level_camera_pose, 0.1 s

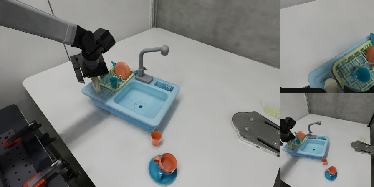R -205 412 530, -33 74 58, 88 3 47, 70. Camera 568, 0 68 73, 100 0 0
R449603382467574558588503547070

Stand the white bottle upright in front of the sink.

R450604382469575558589502545069
